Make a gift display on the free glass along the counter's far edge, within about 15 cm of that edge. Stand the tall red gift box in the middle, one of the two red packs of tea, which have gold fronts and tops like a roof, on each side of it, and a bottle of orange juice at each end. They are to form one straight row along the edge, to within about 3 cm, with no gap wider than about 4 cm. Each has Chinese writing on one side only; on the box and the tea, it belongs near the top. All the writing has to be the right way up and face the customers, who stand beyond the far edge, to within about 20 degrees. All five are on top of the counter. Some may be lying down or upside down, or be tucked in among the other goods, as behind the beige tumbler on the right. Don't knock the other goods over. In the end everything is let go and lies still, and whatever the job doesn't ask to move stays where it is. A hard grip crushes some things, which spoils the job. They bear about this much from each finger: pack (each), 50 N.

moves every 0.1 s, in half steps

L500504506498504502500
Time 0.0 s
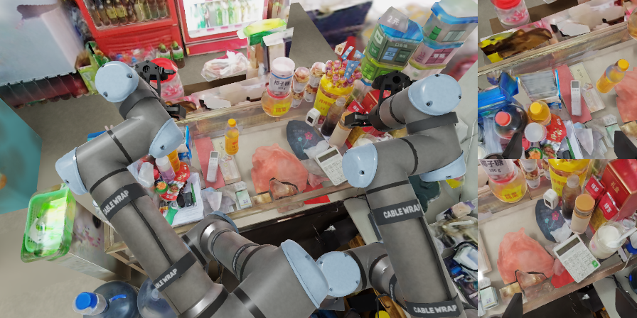C558 R593661377503589546600500492088 L445661385503588547600500494088

L506514524494518504500
L514530553487540511500
L528554588479564515500
L550582625471588522500
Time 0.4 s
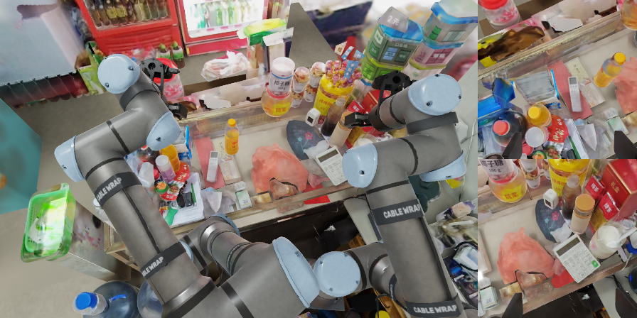C558 R593661377503589546600500492088 L446664390506591542598503480088

L581616655466610528500
L616650675462626533500
L602626640470602526500
L632650642470608528500
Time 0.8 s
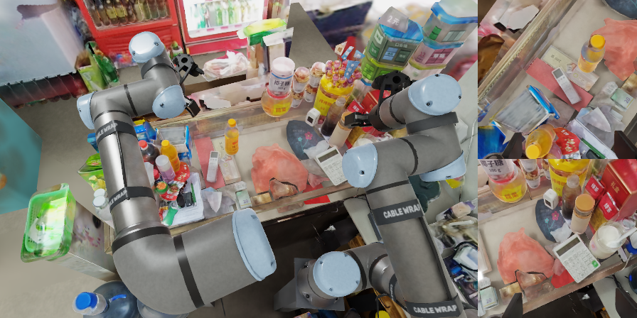C558 R593661377503589546600500492088 L457679409510596524578507438088

L659670634470612528500
L633640603478588524500
L655656596476594524500
L662660579478590524500
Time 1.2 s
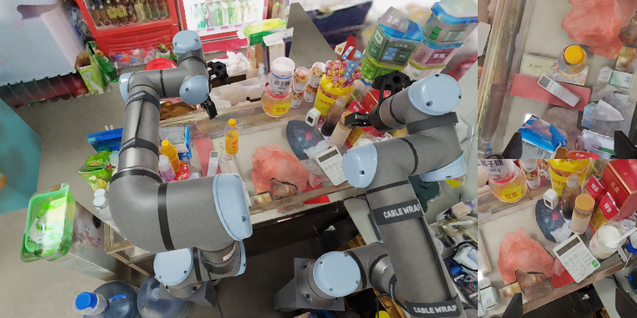C558 R593661377503589546600500492088 L473697423507599510546505411088

L661658567479586521500
L636632549483570517500
L596592532489550511500
L559556518494530506500
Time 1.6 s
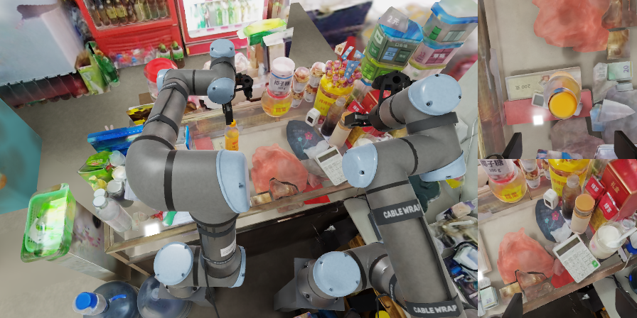C558 R593661377503589546600500492088 L490713429501600501517501402088

L533530508496516504500
L516514505498508502500
L508506503
L504502502
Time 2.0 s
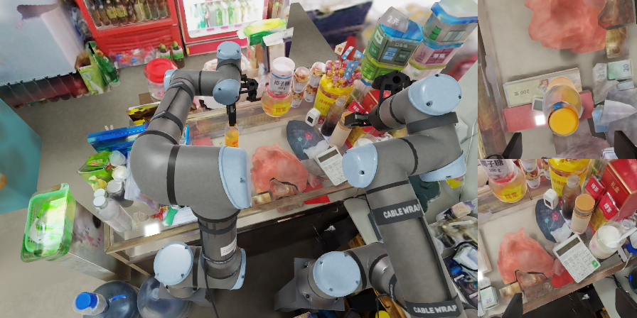C558 R593661377503589546600500492088 L493716430500600500512500401088

hold
hold
hold
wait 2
L498508500500500500479
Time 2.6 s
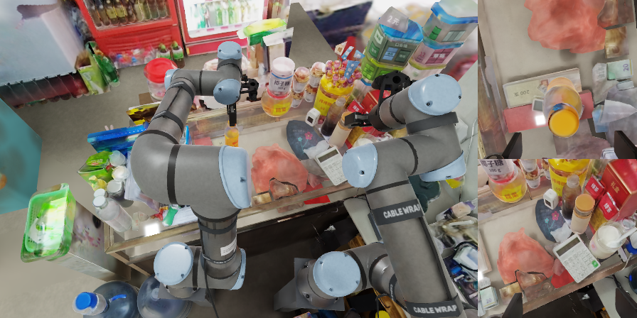C558 R593661377503589546600500492088 L493716430500600499512500401088

L498516502500500500479
L498524502500500500479
L496528502
L496530502500500500488
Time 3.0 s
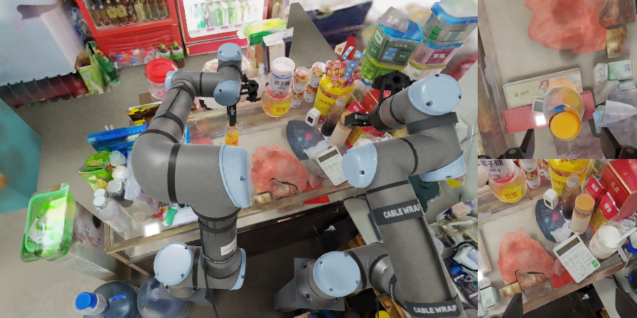C558 R593661377503589546600500492088 L493718430500600500512500401067

L498530502
L498528500
L498526500
L498524500
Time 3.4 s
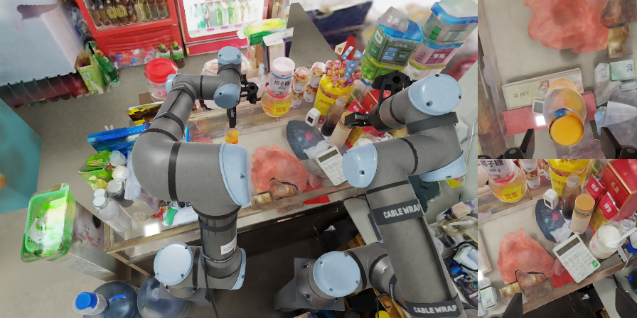C558 R593661377503589546600500492088 L493721430500600500512500401067

L498524500
L498522500
L498520500
L498518498
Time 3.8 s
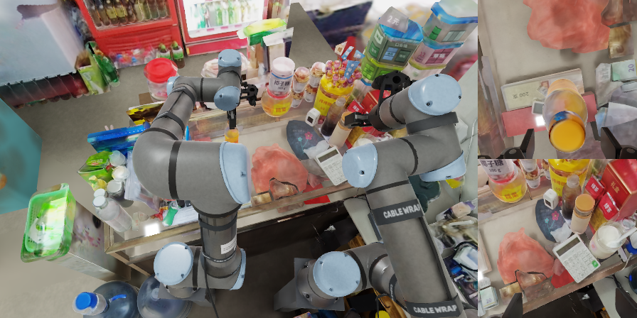C558 R593661377503589546600500492088 L493723430500600500512500401067

L498516498
L498514498
L498514500
L498512500
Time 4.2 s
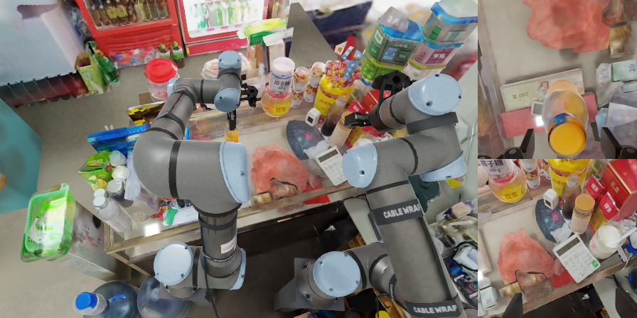C558 R593661377503589546600500492088 L493725430500600500512500401067

L498512500
L498512500
L498512498
L498512498
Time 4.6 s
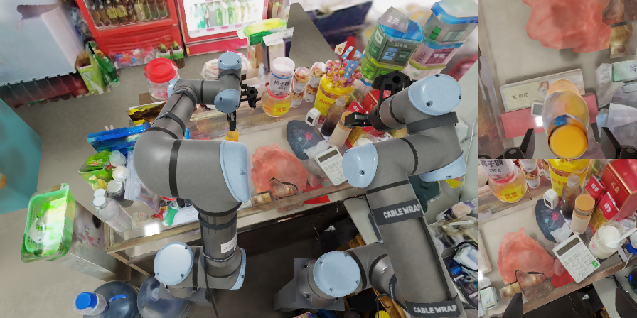C558 R593661377503589546600500492088 L493726430500600500512500401067

L498510498
L498510500
L498510500
L498510500
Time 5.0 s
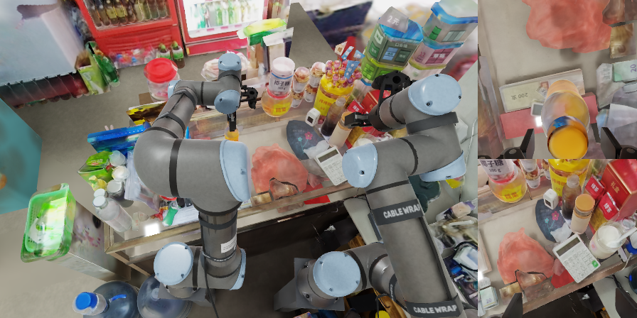C558 R593661377503589546600500492088 L493727430500600500512500401067

L498510500
L498508498
L498506498
L498506498
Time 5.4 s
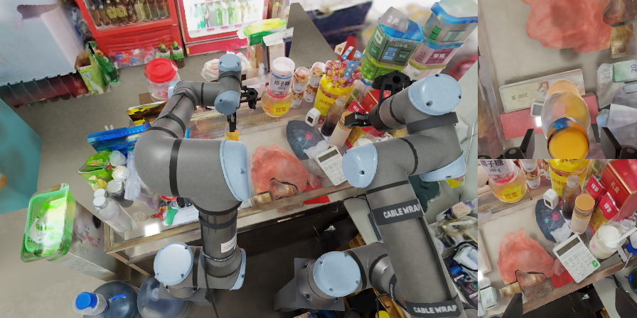C558 R593661377503589546600500492088 L493728430500600500512500401067

L498504500
L498504500
hold
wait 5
L500498500500500500460
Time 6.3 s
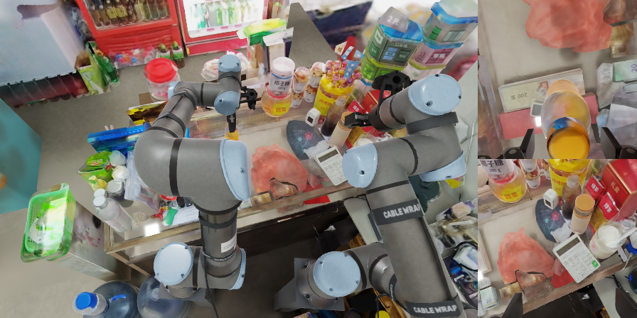C558 R593661377503589546600500492088 L492728430500600500512500401067

L500498500500500500460
L500498500500500500460
hold
L500498500500500500460
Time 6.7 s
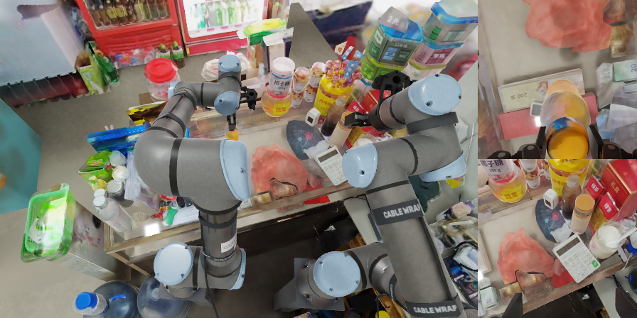C558 R593661377503589546600500492088 L492728430500600499512500401042

L500498500500500500460
L500498500500500500460
L500498500500500500460
L500498502502500500460
